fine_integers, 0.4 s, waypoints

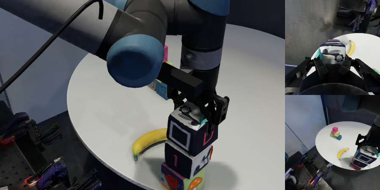R 469 -285 218, 1 0 -100, -13 99 0, 69. Camera 40 -646 719, 49 62 -62, 78 -62 0
46857,-28504,21845,-2079,31294,-43,6902

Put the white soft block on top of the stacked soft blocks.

46761,-28425,22168,-2083,31357,47,8490
